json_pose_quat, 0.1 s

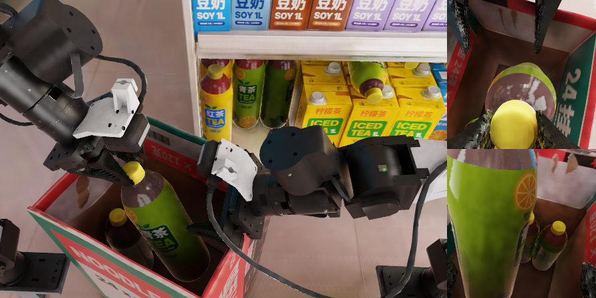R 20 27 414, 16 85 -50, 99 -17 3, 91. L 20 122 488, -14 -58 -80, -98 22 1, 31. Camera -267 -15 925, 60 2 -80, 4 -100 0
{"right": {"position": [0.020, 0.027, 0.414], "rotation": [0.311, -0.656, -0.566, -0.390], "gripper": 0.091}, "left": {"position": [0.020, 0.122, 0.488], "rotation": [0.247, 0.595, -0.740, 0.192], "gripper": 0.031}}

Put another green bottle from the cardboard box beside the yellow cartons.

{"right": {"position": [0.004, 0.035, 0.441], "rotation": [0.364, -0.635, -0.548, -0.405]}, "left": {"rotation": [0.246, 0.596, -0.740, 0.192], "gripper": 0.000}}
